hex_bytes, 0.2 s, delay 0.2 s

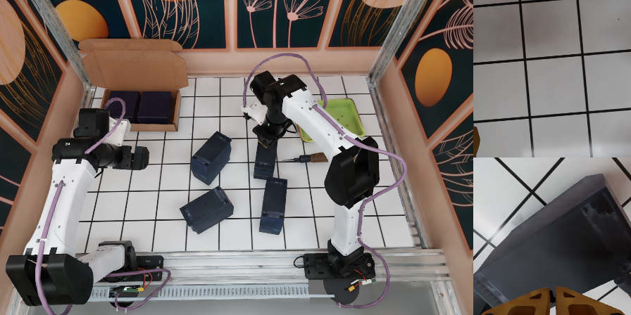R 93 785 503, -8 99 6, 70 1 72, 2. L -314 752 429, 3 89 45, 100 0 -7, 91. Camera 939, 0 87 49, 100 0 0

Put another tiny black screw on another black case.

7ED8008668007FB809FFF800800800800800800034
